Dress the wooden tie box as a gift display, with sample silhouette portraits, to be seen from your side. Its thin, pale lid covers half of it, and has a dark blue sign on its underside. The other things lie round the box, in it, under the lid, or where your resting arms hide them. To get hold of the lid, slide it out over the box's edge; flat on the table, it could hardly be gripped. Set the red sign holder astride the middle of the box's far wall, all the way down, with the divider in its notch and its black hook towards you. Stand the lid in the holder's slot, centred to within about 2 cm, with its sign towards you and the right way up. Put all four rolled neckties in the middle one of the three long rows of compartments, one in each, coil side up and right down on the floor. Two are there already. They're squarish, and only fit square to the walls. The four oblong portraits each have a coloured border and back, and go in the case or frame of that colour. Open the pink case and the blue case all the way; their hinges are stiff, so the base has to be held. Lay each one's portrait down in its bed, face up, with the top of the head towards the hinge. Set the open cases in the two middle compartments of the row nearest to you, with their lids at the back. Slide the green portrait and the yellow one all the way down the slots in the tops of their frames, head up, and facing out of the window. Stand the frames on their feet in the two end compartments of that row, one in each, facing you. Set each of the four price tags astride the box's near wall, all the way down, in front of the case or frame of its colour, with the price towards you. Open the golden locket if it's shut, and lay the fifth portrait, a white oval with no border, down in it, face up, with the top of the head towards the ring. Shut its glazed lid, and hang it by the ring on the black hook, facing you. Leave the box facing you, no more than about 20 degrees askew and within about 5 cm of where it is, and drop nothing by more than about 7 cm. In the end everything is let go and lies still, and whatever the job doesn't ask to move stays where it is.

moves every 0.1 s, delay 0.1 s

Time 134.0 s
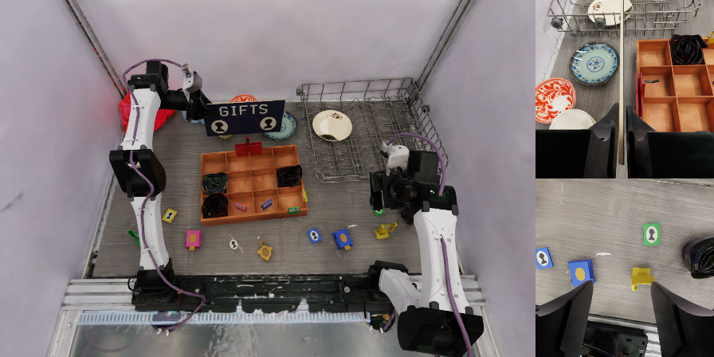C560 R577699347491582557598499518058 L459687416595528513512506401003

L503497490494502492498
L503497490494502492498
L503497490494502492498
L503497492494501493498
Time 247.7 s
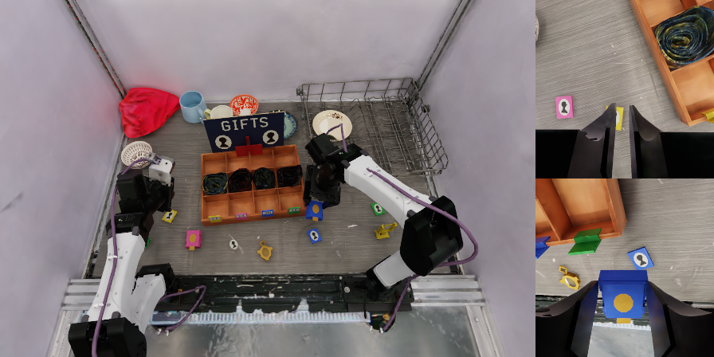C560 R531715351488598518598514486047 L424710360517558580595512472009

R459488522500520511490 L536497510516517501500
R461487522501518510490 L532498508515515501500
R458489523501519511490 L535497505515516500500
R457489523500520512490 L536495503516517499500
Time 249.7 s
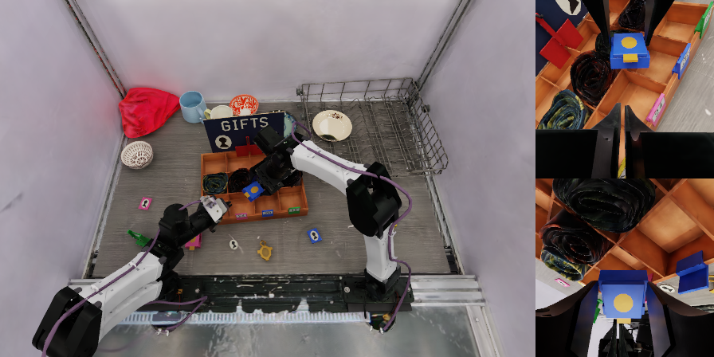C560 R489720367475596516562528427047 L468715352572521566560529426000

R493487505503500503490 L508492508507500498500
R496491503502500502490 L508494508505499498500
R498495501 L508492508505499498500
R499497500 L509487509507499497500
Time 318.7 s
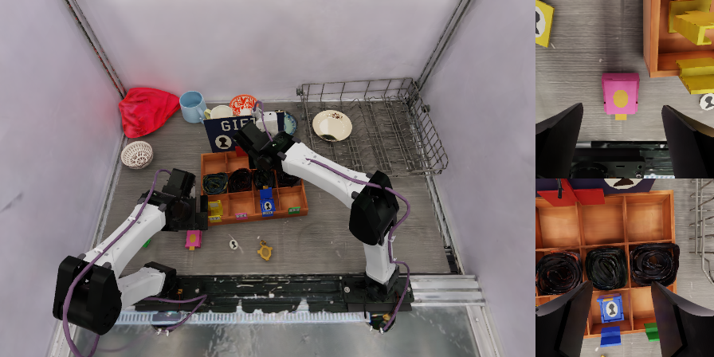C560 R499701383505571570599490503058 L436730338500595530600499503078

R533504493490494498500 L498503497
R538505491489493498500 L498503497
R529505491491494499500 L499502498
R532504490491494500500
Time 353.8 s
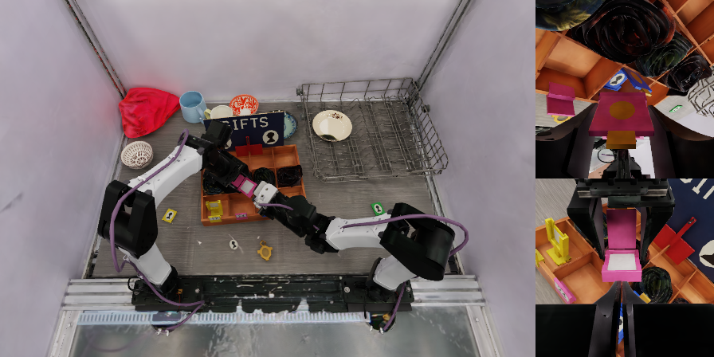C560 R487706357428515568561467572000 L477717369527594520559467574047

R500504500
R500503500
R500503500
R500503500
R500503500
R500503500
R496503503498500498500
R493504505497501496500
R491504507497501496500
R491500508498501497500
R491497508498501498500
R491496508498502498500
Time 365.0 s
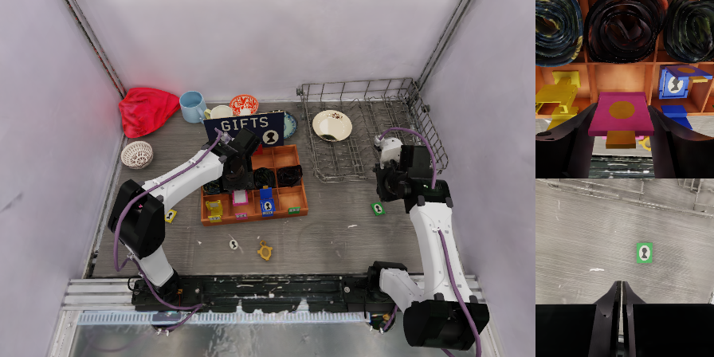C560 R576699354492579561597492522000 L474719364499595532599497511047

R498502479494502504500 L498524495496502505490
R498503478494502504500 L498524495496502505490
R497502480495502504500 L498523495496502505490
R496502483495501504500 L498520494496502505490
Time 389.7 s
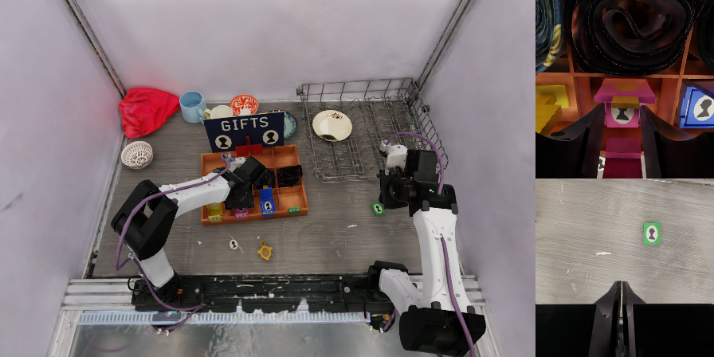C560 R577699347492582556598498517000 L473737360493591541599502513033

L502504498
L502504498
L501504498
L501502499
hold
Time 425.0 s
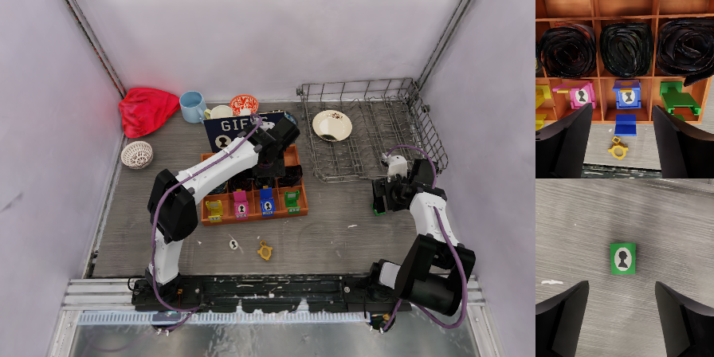C560 R590729358489584553597498523066 L492710373492591541600504508059

R499511502 L467473503502503496500
R500504503 L465476499501504496500
R499502503 L458477497500505496500
R498503500 L468477500502504495500
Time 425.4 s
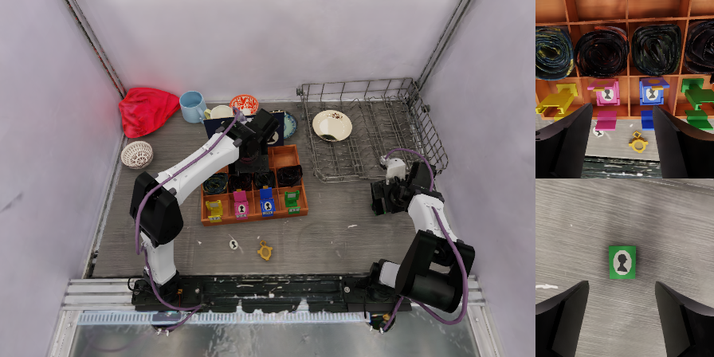C560 R590731358489584554597497524066 L480706373494592539600504507059

R498503499 L467477499503504495500
R498504498 L468479495503505496500
R498503499 L461481493503506496500
R499501500 L470481497504504496500
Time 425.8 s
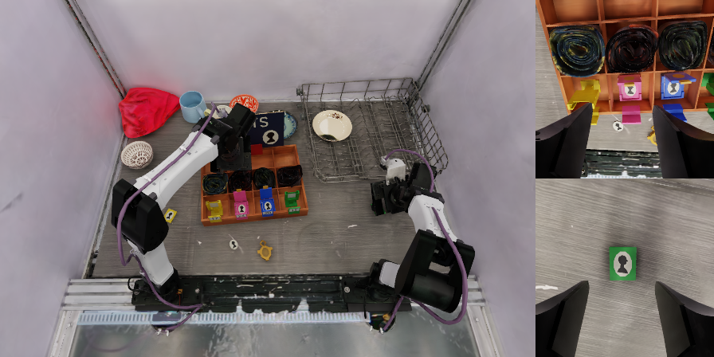C560 R590732358488583554597498525066 L469703373496593538600502505059

R499500500 L469480496505505495500
L470482494505506495500
L462484490504506495500
L470484494505504496500
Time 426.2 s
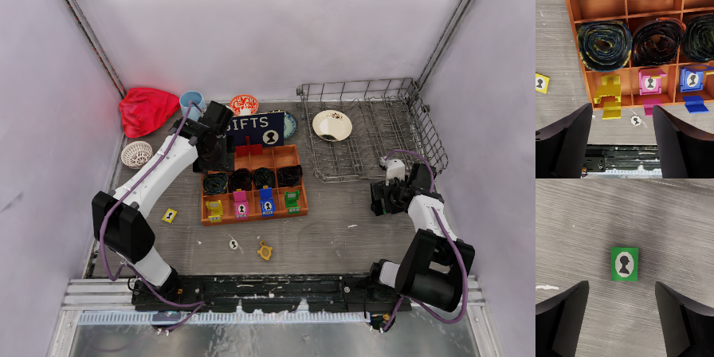C560 R589732358487583554597499525066 L457700370499593537600501502059

L471484492507505496500
L472487488507507496500
L465490483506508496500
L472488490507505496500
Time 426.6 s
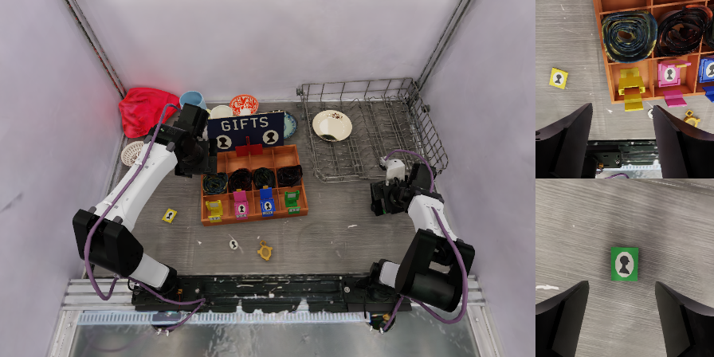C560 R589732358487583554597499525066 L446698366501592538600499500059

L474488489509506497500
L476493485509508497500
L469496479509508498500
L475493486509506498500
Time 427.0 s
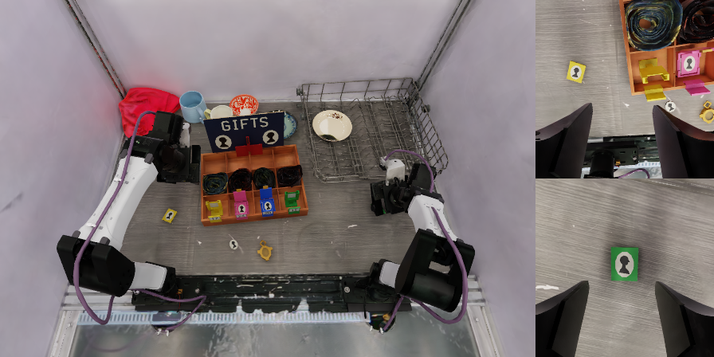C560 R589732358487583554597499525066 L436697360504591541600497497059

L478493487511508499500
L482497486510509499500
L480502482509509499500
L480499485510507499500
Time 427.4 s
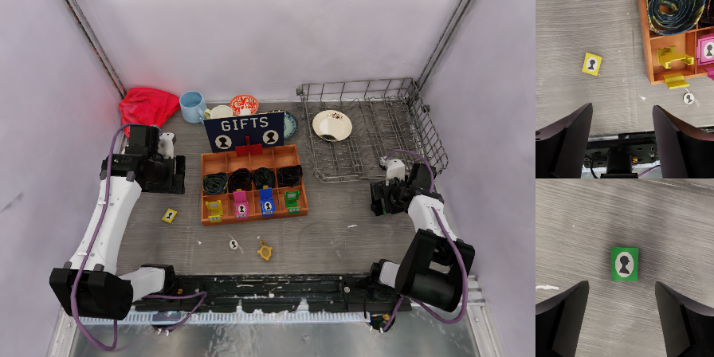C560 R589732358487583554597499525066 L428697355505589544600498493059

L490496493510507499500
L494498496509507500500
L496500497508507500500
L495501497508505500500
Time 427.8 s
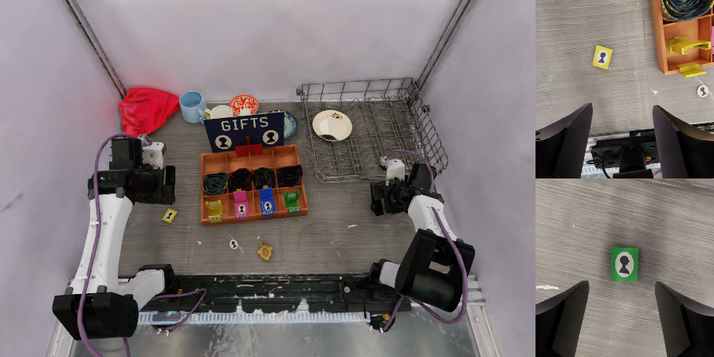C560 R589732358487583554597499525066 L422698349506587548599499489059

L495499498509504500500
L497497500509504500500
L497497501509504500500
L497497502508504500500
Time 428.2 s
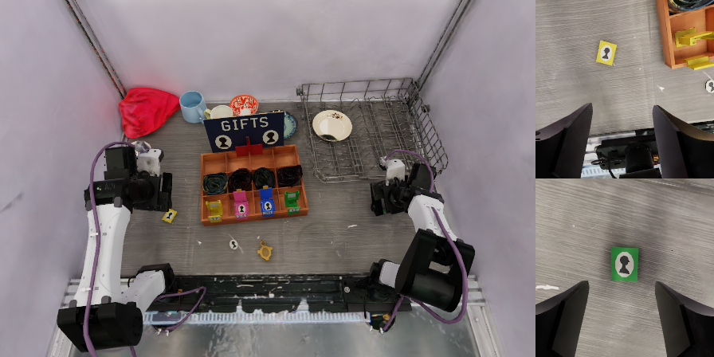C560 R589732358487583554597499525066 L420699345507586550599500487059

L497498501508503499500
L498497503507503499500
L500497505507503499500
L502496507506503499500
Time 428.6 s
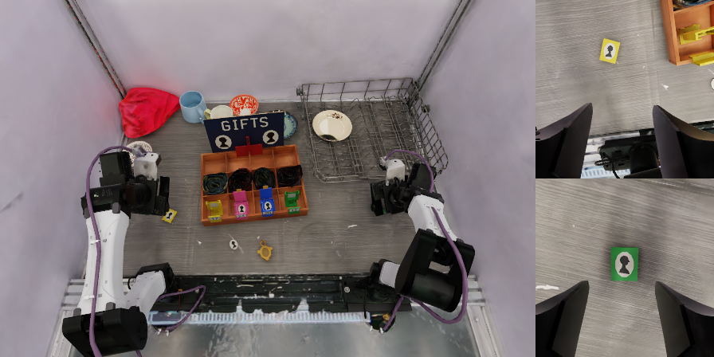C560 R589732358487583554597499525066 L418700344507585552599501486059

L503496507506502499500
L503496507506501499500
L502496507506501499500
L502496506505501499500
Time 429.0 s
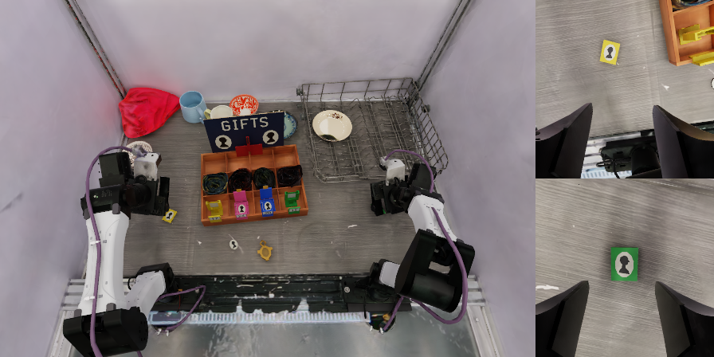C560 R589732358487583554597499525066 L418700344507584553599501485059

L502497505504501499500
L501498504
hold
hold
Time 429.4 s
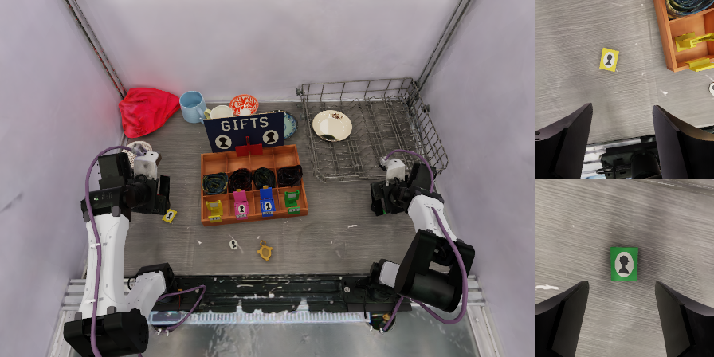C560 R589732358487583554597499525066 L419699346509582556599501484059

hold
hold
hold
R500509501499501500484
R500517502499501500484
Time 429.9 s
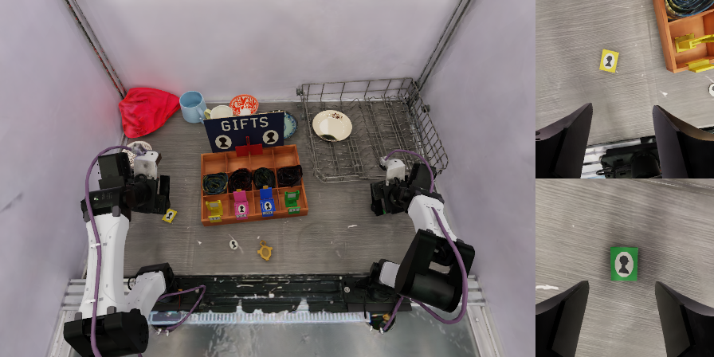C560 R589732358487583554597499525064 L419699346509582557599501484059

R500520502499501500488
R499524502
R499521502
R499518504
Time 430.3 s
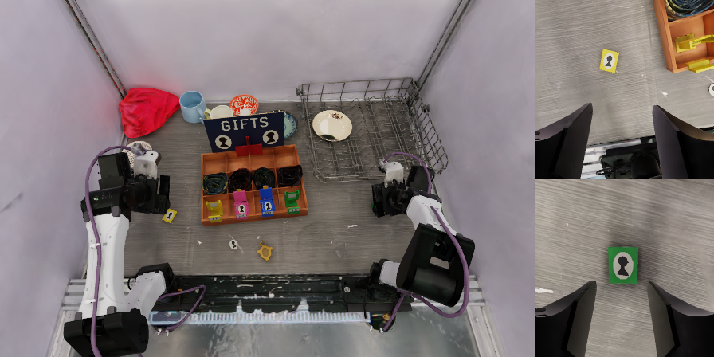C560 R590736358488584553597499524051 L419699346509582557599501484059

R499516504
R499514504
R498514503
R498514502
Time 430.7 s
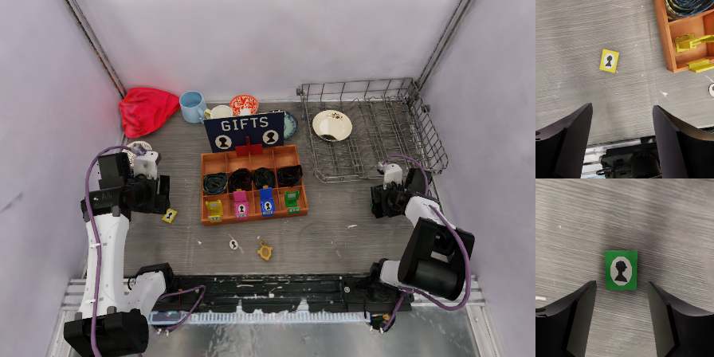C560 R590740358488584553597498524051 L419699346509582557599501484059

R497515501
R497513501
R497510501
R497507501
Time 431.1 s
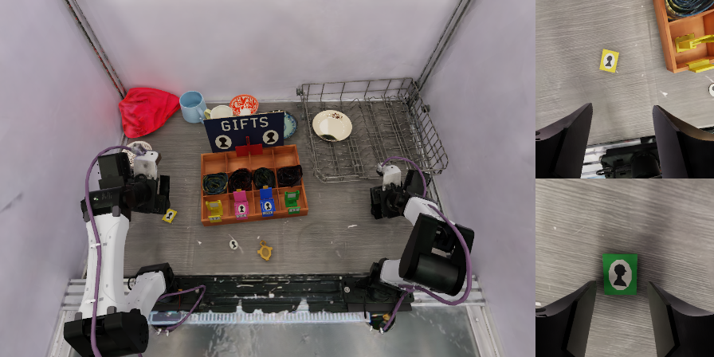C560 R590742359488584554597498524051 L419699346509582557599501484059

R497506501
R497507499
R497507499
R497506499
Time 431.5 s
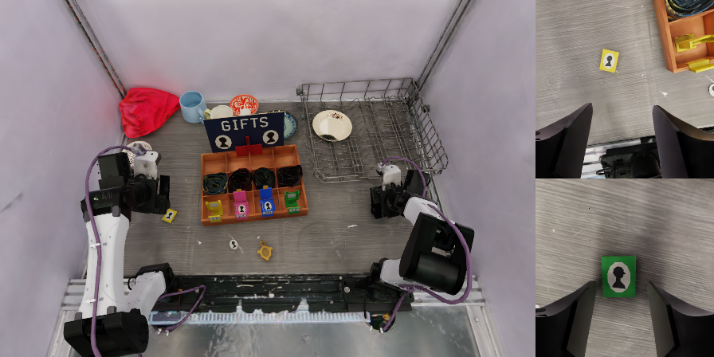C560 R590742359488583554597498524051 L419699346509582557599501484059

R498504500
R499503500
R499503498
R499503497
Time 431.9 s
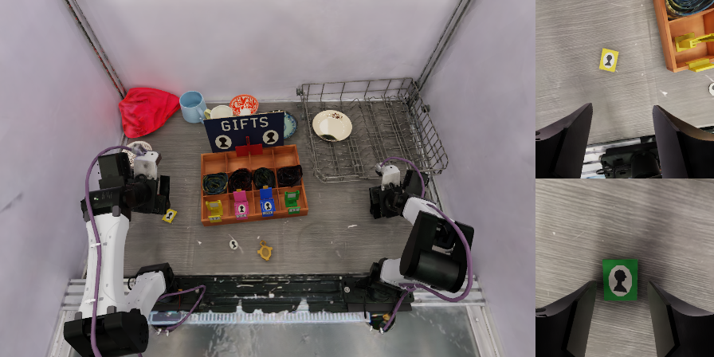C560 R590743360488583555597498524051 L419699346509582556599500484059

R499503497
R499503496
R499503497
R499502497
R499502497
R499503496
R499503497499500500460
R499502497499500500460
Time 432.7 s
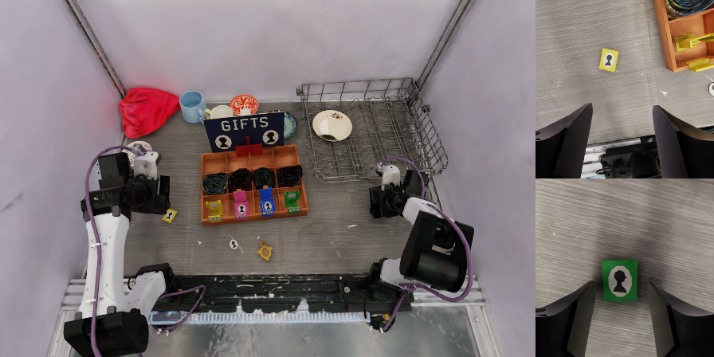C560 R590743360488583555597498524046 L419699346509582556599500484059

R500502497499500500460
R500502496498500500468
R500502496498500500468
R500502496498500500468
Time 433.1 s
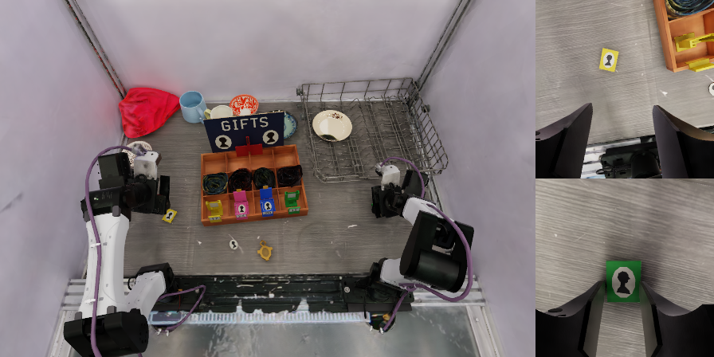C560 R589743360488582555597499524033 L419699346509582556599500484059

R500502496
R500502496
R500502496
R500502496
R500502496
R500502496
R500502496
R500502496
R500502496
R500502496
R500502496
R500502496
R500502496
R498490498499500500490 L512494508499505497500
R497477499 L523489516498509493500
R497476499 L524488516498509493500
R491466507503498500490 L532486519498512490500
R486456520509498499490 L538487517497512489500
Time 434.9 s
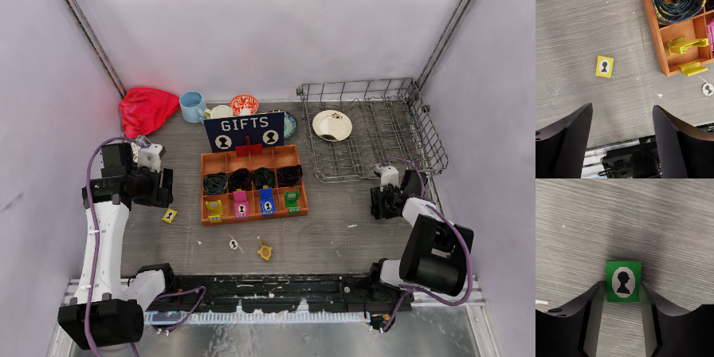C560 R588742358487584552597500524033 L421697349513583554598499479059

R480449527512497499490 L544482520497514487500
R478444529514497500490 L549483521496515485496
R478443526514498501490 L550485518494514485500
R477444523514499502490 L551486516494514485500
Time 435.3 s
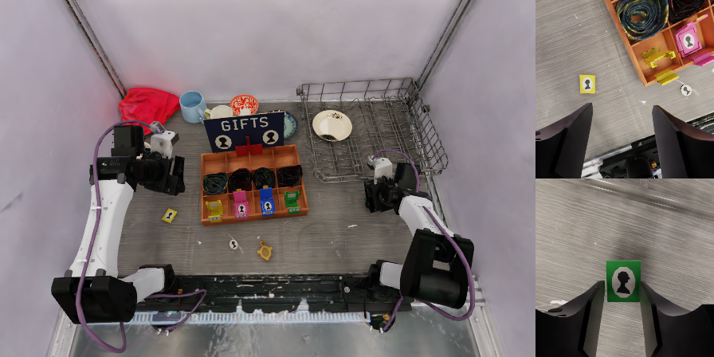C560 R581733362484581557595498530033 L432693357527583548593489465057

R484454517511500501490 L540489509495511488500
R483453515511500502490 L541490507495511488494
R481451513512500503490 L544491505493511487494
R475445514513498504490 L552489508492513486495
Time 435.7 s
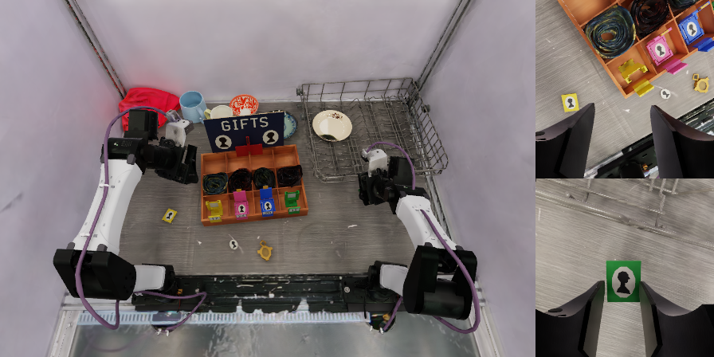C560 R574724365481577561594497533033 L442690363539582541588480456052

R481450514513499503490 L543492505493511488500
R481449512513499504490 L543493502493510488494
R479450508513499504490 L545493500492511488494
R473444507514498505490 L553491502491513487495
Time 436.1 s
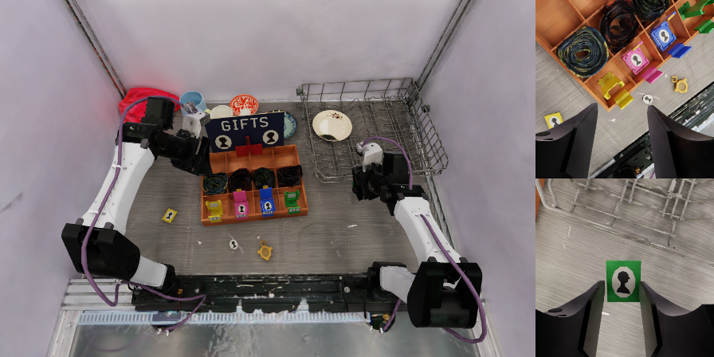C560 R567716367477572566593497536033 L453689367549581532581471448046

R478448508513498505490 L545493501492511489500
R478448509514498505490 L544496497491511489494
R475451509515498506490 L546495493490511489494
R467448508516496507490 L553493494490513488500
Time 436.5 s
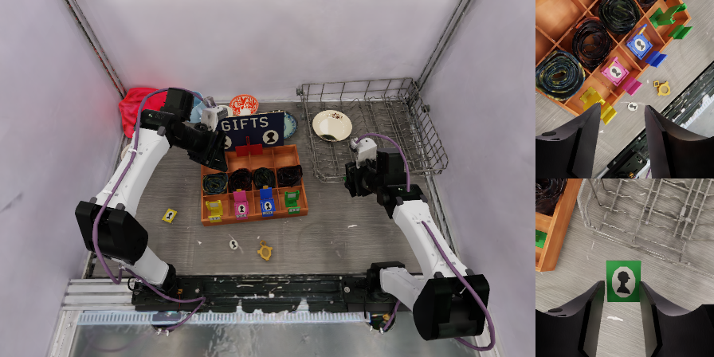C560 R559708367471566569591498540033 L465689370558579521572463442040

R474450509516497506490 L545495493491510490500
R473449515519498507490 L543497490490510490500
R469450519521498508490 L542497488489509490500
R459449520523496510490 L548495489489511490500
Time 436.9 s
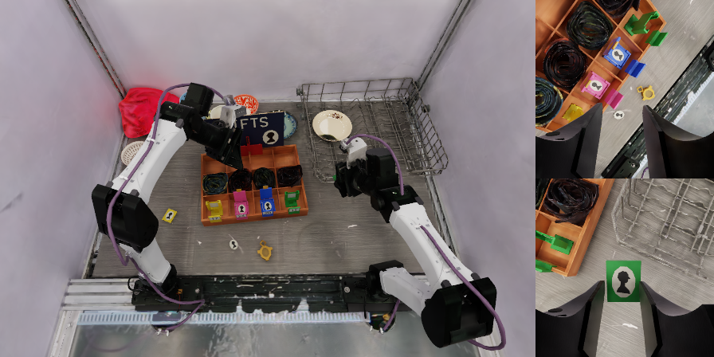C560 R550704366464561570589499546033 L477689370564576511564455438038

R469454518520497509490 L539497488490509491500
R469461519520498509490 L533500486491507493500
R468470519520498509490 L528502486491505493500
R459476518520496510490 L531502487493505493500
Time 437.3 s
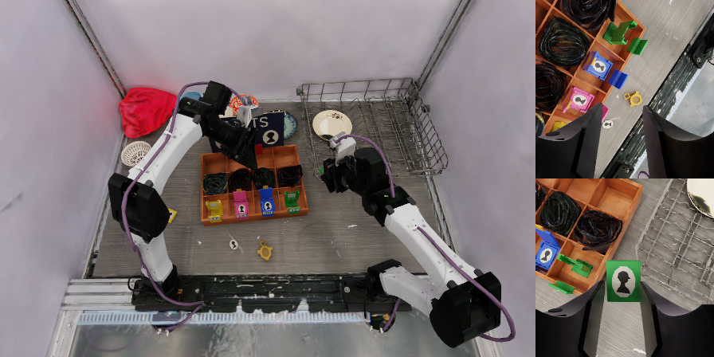C560 R539698369456550575586497552033 L487690370568573501557449436038

R456482516520496511490 L534508489494505494500
R457481517521497512490 L534512492496503495500
R465477517521498512490 L528510494497502495500
R465476513522499513490 L520508494497501496500
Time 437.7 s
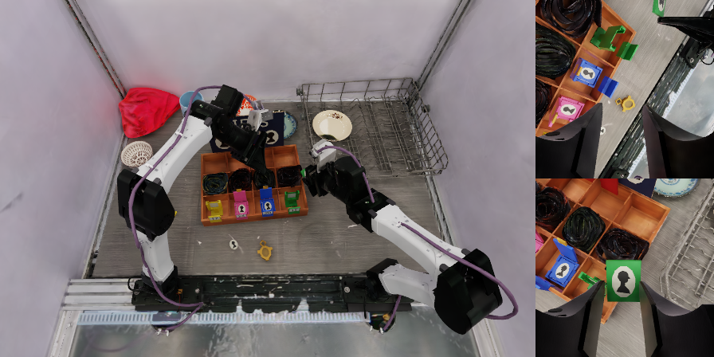C560 R525703369448542575581496559033 L494693368569572497554446436038

R464476509522499514490 L512507494496501497500
R469474507520499514490 L509506494496501497500
R472474503519499514490 L508505493496501498500
R478469502518500515490 L507505492496501498500
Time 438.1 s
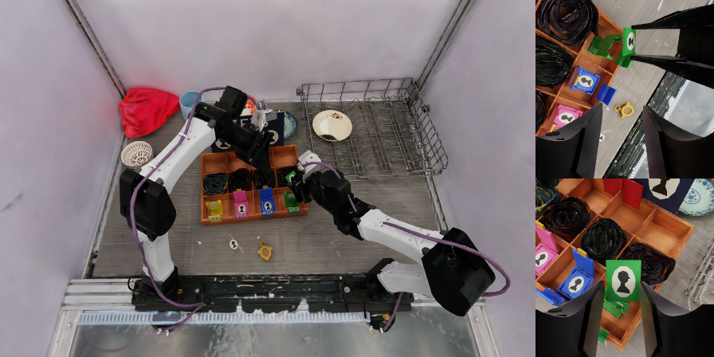C560 R515708368442532575578493563033 L496693369570571498553445435038

R477469499518500516490 L507505491495501498500
R481470500515500514490 L506505492496502498500
R486469501514501514490 L505502494497502498500
R490468502513501513490 L503500497
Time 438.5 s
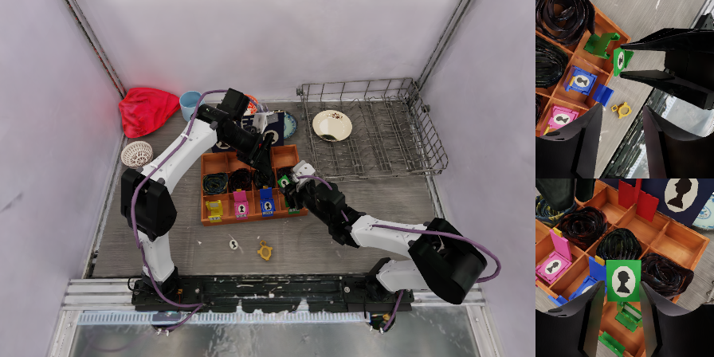C560 R509709365438522575576492565033 L497695367571571495553443437038

R491469500512501513490
R491472500510501512490
R492473500509501511490
R492474500509501511490
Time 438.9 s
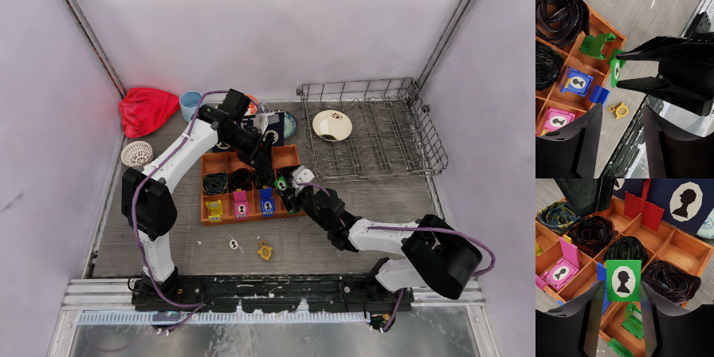C560 R507708364436516575575493565033 L498695367572570494551442437038

R493475500508501510490
R494476500508501510490
R496474503507501509490
R498474505507502508490
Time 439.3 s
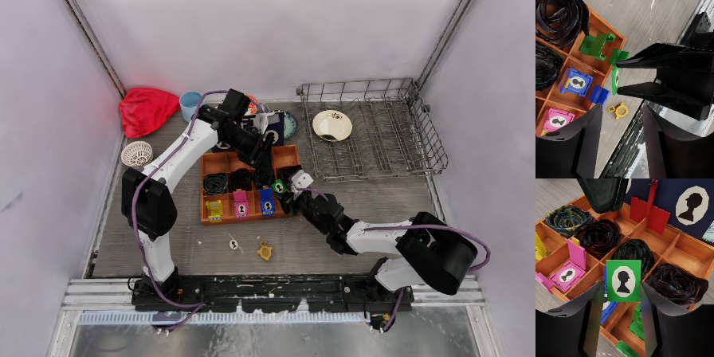C560 R505709362435512575575493566033 L498695367572569494551442437038

R498474506506502508490
R498475505505502507490
R498476505505502507490
R498478504505501506490
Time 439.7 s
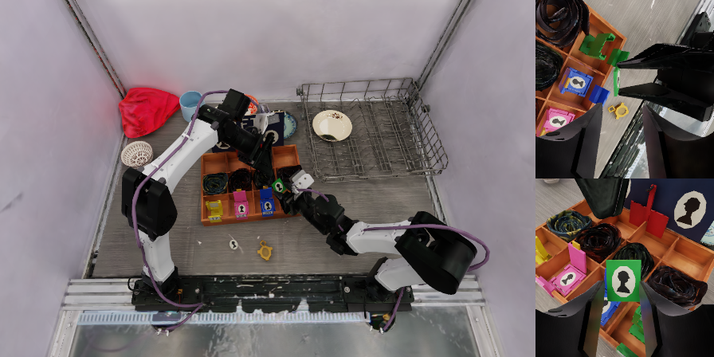C560 R505707362435510576575493565033 L498695367572569494551442437038

R498480504504501506490
R498483503503500505490
R498487502503500503490
R498490502
